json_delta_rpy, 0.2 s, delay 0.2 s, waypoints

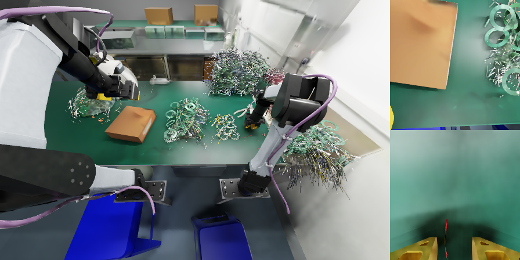R 343 -365 12, 0 -2 -100, -22 -98 2, 21. L 271 264 297, 44 -3 -90, -4 -100 1, 93. Camera -85 -1 552, 61 -2 -80, -3 -100 1

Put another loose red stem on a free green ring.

{"right": {"position": {"x": -6.9, "y": 3.7, "z": -7.7}, "rotation": {"roll": 1.8, "pitch": 1.4, "yaw": 0.4}, "grip": 0.10}, "left": {"position": {"x": -0.1, "y": -0.1, "z": 0.1}}}
